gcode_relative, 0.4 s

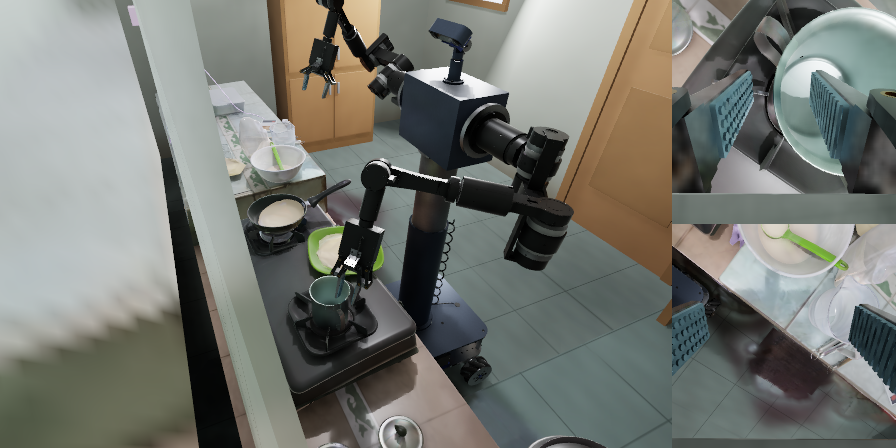R 301 -492 525, 30 0 -95, 61 -76 19, 84. L 531 377 283, 31 16 -94, 64 -76 8, 39. Camera 835 1037 1057, -31 -74 -59, -92 38 0

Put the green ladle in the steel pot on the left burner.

T2 G91 G1 X0.3 Y0.8 Z19.6 A0.0 B0.0 C0.0 S40.5
